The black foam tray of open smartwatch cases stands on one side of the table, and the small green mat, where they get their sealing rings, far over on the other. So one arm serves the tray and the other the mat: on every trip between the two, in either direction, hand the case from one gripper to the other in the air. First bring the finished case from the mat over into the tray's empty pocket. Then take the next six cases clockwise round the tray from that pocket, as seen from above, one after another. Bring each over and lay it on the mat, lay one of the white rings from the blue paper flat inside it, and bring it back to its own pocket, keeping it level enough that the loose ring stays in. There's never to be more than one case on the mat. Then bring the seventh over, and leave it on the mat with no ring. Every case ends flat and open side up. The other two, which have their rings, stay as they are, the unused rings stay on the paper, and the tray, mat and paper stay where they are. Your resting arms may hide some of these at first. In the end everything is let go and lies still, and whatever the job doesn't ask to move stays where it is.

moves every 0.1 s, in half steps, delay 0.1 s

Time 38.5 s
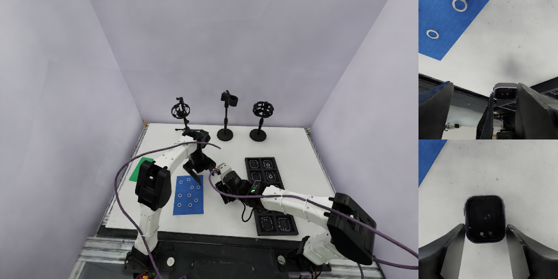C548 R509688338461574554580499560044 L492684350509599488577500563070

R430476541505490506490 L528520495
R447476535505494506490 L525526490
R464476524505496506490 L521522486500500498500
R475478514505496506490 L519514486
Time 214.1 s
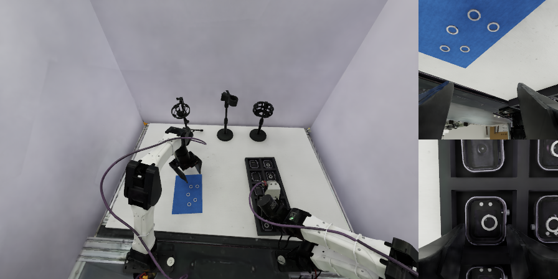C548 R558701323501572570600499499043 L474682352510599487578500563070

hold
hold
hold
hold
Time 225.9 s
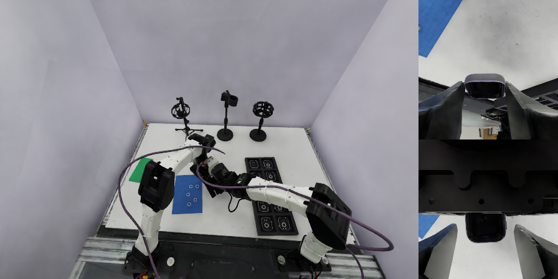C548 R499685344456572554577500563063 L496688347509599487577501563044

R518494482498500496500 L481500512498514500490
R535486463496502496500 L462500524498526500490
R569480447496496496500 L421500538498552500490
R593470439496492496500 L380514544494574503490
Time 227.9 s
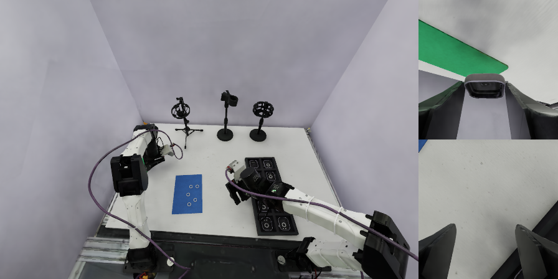C548 R524679334457572554578500563063 L406691376487599498538503408044

L433568518498514504490
L468584501490508503490
L487584485484506502490
L492574479484504500490
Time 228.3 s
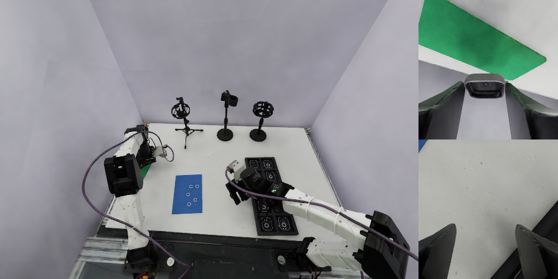C548 R524679334457572554578500563063 L399697378486599500534505406044

L490556481486504501490
L490544483488504501490
L491540485488502501490
L491536485488502501490
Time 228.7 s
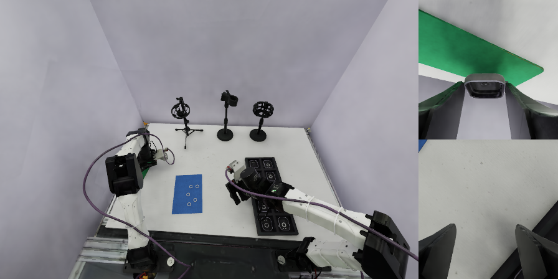C548 R524679334457572554578500563063 L399699377487599499533503406044

R498496502 L491536485488502501490
R498496502 L491536485488502501490
R498496502 L491536485488502501490
R498496502 L491532487490502501490
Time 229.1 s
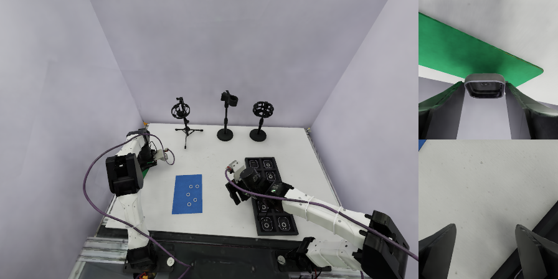C548 R524680334457572554578500563063 L399701377487599497533502406044

R498496502 L491522489492500501490
R498496502 L491506495
R498496502 L492496499
L492496501
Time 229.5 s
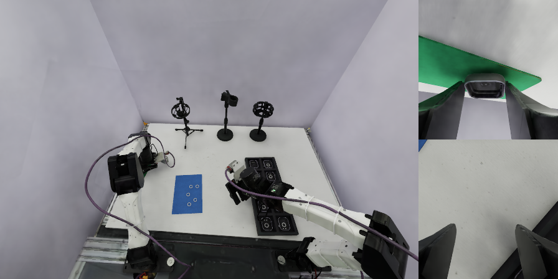C548 R524679334457572554578500563063 L399704376487599494532498405044

L492496501
L492496501
L494496503
L494496503
L502498504
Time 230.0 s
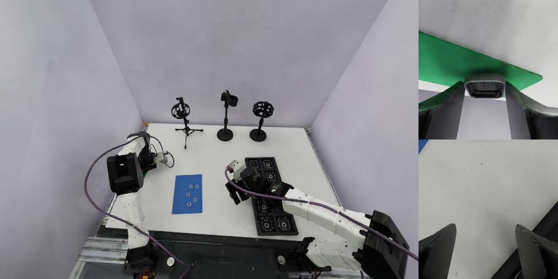C548 R524679334457572554578500563063 L397704375486599493534498406044

L511498507
L513498509
L511498507
L509498507
L509498505
L509498505
L508500503
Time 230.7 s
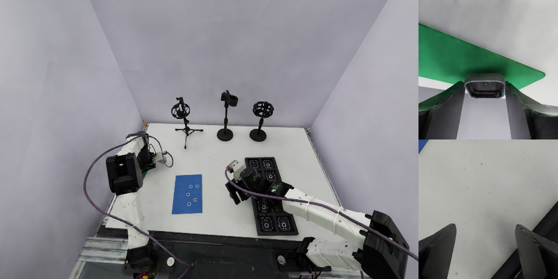C548 R524679334457572554578500563063 L397704376486599494534499406044

L504500502
hold
hold
hold
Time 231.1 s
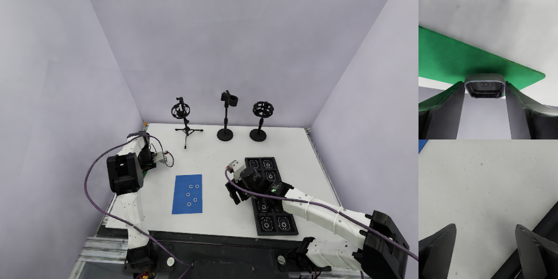C548 R524679334457572554578500563063 L397704376485599494533499406044

L498490500502500500517
L498478504504500502517
L498478504504500502517
L498478502
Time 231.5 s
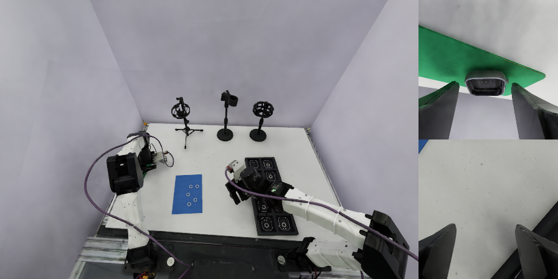C548 R524679334457572554578500563063 L397703377485599495533500406059

L500482500
L500484498
L499474494500500500500
L501464490498500500500
L501450488
L501442488
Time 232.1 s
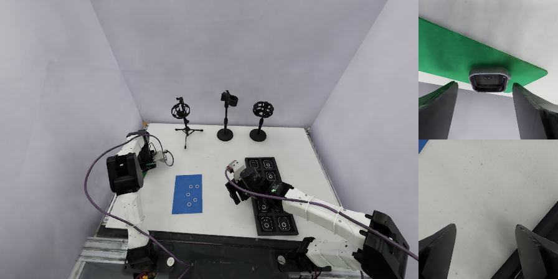C548 R524679334457572554578500563063 L397701377485599495533500406060

L513432487500494500500
L527424485504490500500
L570440475509482493466
L611454465517474488466
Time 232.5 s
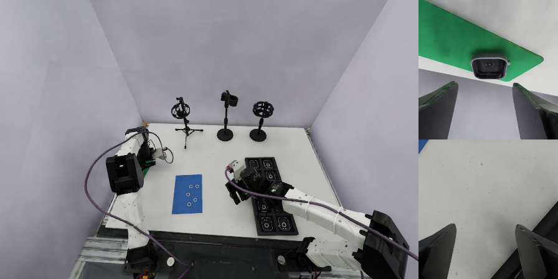C548 R524679334457572554578500563063 L399695377485599495535501406051

L650470448520466476475
L671484439523458468500
L671492439524452460500
L667496442526446457500
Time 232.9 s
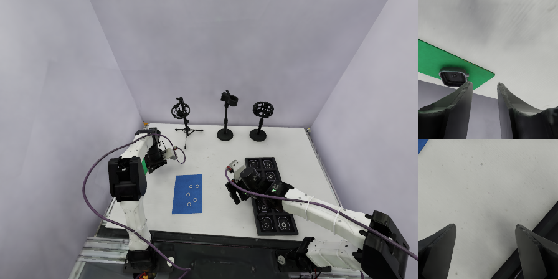C548 R524679334457572554578500563063 L423693367495600499546501411026

L663492444526444457500
L664486446528444457500
L658482447528448459500
L651482445527452463500
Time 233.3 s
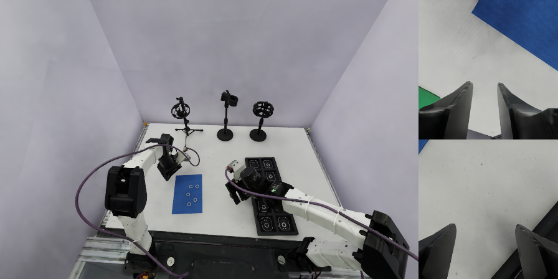C548 R524679334456572554578500563063 L446692356510599509564501423026

L640486452525462465500
L631494457521472470500
L601516468518486474500
L574534477514496481500
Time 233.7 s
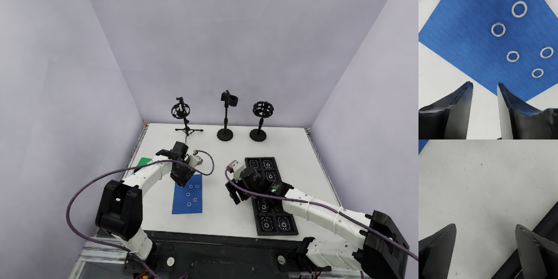C548 R524679334456572554578500563063 L465691346519596520571500430026

L539542484509498487500
L517542490503498492500
L508530497503496494500
L506526495501498494500
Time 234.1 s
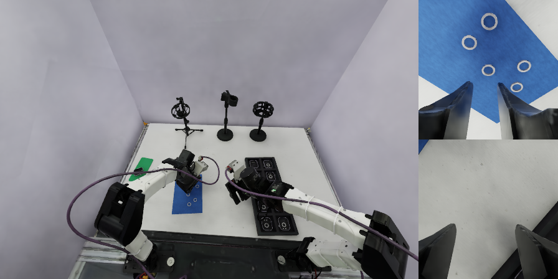C548 R524679334456572554578500563063 L469697343521596521571499430026

L505526493
L503526492498498496500
L503522492
L503520490
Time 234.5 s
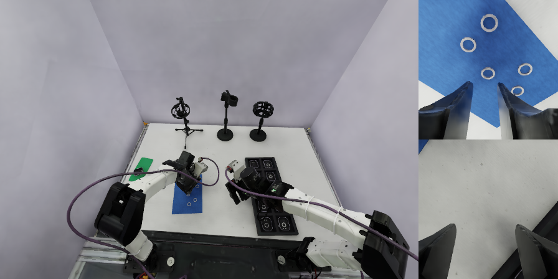C548 R524679334456572554578500563063 L469699343521595521572500430026

L503518490
L503516492
L505514493
L505514493
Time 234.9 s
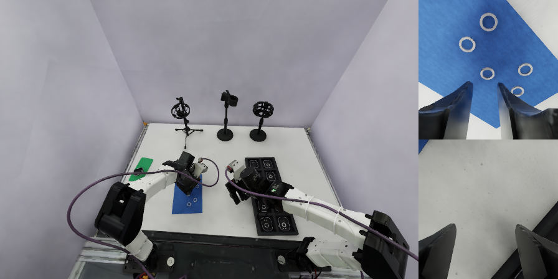C548 R524679334456572554578500563063 L468699343521596521572499430026

L505514493
L505512493
L506506497
L504502500
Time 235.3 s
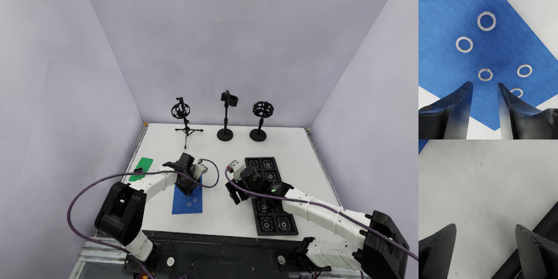C548 R524679334456572554578500563063 L469701342522595520572498431026

hold
hold
hold
hold
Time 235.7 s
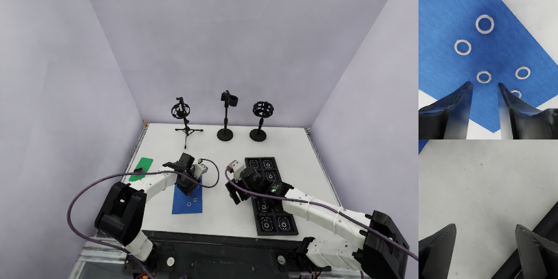C548 R524679334456572554578500563063 L469701342523595521572498431026

L500510504502500500500
L503520510504500500500
L503526508
L500526504500500500500
L500518502
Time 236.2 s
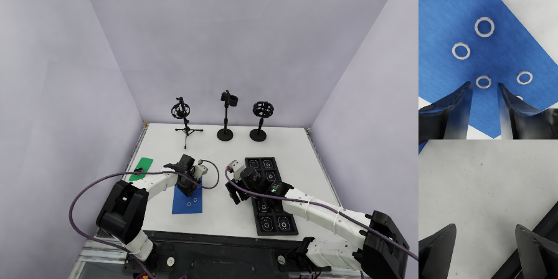C548 R524679334456572554578500563063 L469704342523595520572497431026

L498510500500500502500
L498506500
L498506498
L498506498
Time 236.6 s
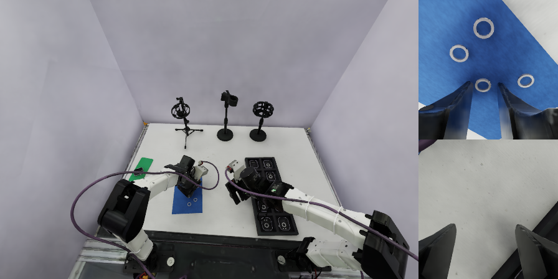C548 R524679334456572554578500563063 L469705342523595520572497431026

L498506498
L498506498
L498506498
L498506498
L498506498
L498506498500500502484
L498506498500500502484
L498506498498500500488
L497506494496500502495
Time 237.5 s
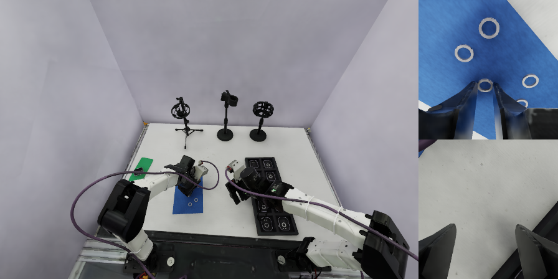C548 R524679334456572554578500563063 L469705343523595521572498431016

L497506494496500502495
L497506494496500502495
L495482494496500502505
L495458492
L490436483494514503500
L486412477492528503500
L454408504500542498500
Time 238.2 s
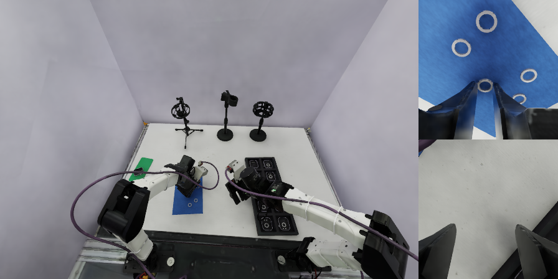C548 R524679334456572554578500563063 L468703340521597515570496429016

L423414532506552495500
L378436550506552495500
L353454556504550498500
L349464555502550496500
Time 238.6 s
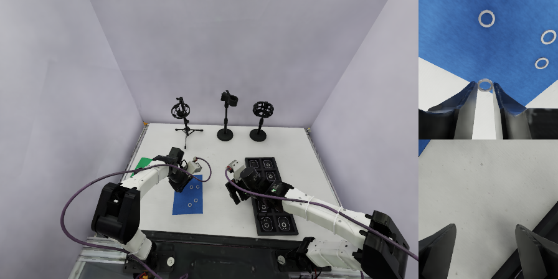C548 R524679334456572554578500563063 L453694346525596513557496418016

L350472550498550496500
L352468548495550494500
L356460548495548494500
L358454552497542492500
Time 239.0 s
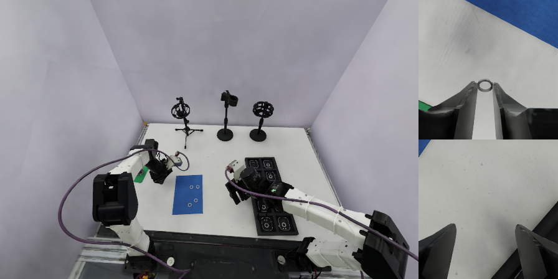C548 R524679334456572554578500563063 L429693357527596508544495410016

L360454550497538492500
L365462563506528495500
L369468577514522499500
L401492560512512499500
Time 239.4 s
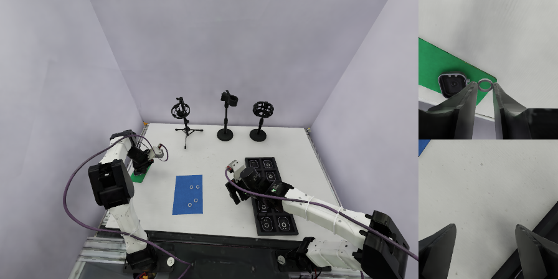C548 R524679334456572554578500563063 L405690371527596508534499406016

L428508543508504499500
L467520511
L484518504
L492506499
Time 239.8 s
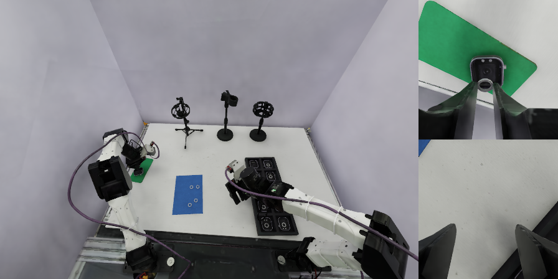C548 R524679334456572554578500563063 L398695376527596509533499406016

L493504493502502496500
L495504488
L495496490
L495496490
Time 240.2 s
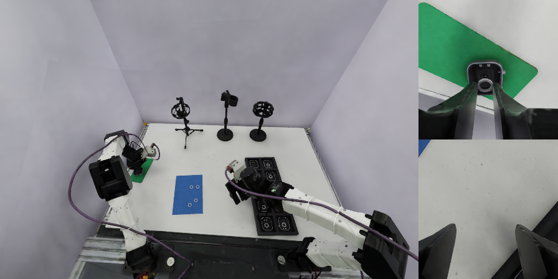C548 R524679334456572554578500563063 L398698376528596509533499406016

L495494490500502496500
L493486493
L493484495
L492484497
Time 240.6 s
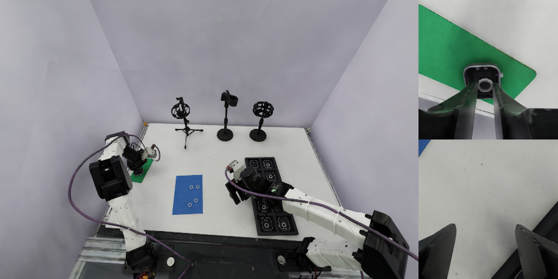C548 R524679334456572554578500563063 L398699375528596508533498406016

L492484499
L492484499
L492484499
L494484499
L496486498
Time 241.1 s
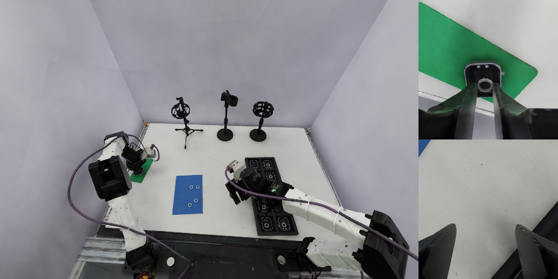C548 R524679334456572554578500563063 L397698375529595509532499405016

L502490498
L504494498
L502496498
hold
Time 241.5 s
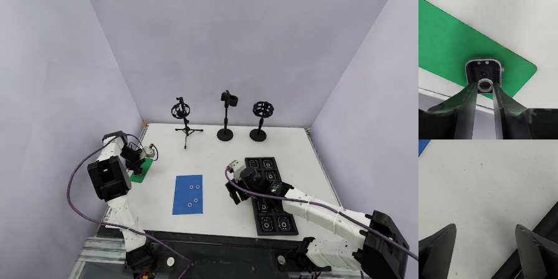C548 R524679334456572554578500563063 L397697375529595508532498405016

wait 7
L491508511504492502500
L482520520508486503500
L483528516508486503500
L487536507504488502500
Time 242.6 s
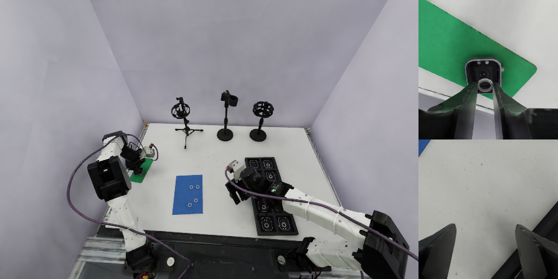C548 R524679334456572554578500563063 L396698377528595511534501406016

L495538494498492500500
L497532492498494498500
L499530490496494498500
L501528488494494499500
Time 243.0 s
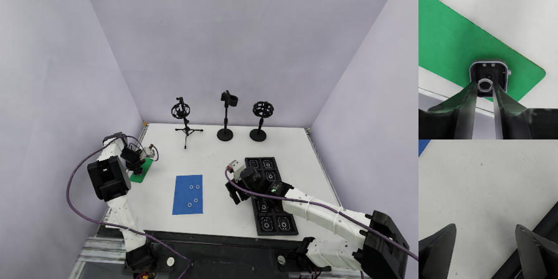C548 R524679334456572554578500563063 L396701376528595512535501406016

L501524490496494498500
L501524490496496498500
L501524490496496498500
L499520490496496498500
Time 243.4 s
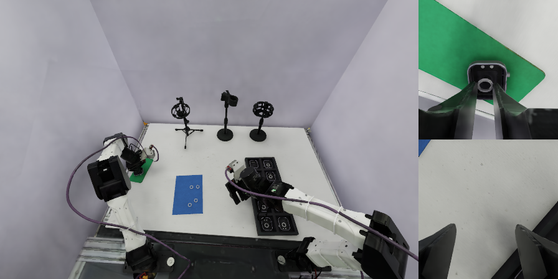C548 R524679334456572554578500563063 L396701376528595511536500407016

L499518492496496498514
L499518492496496498507
L499516492496496498505
L499514494
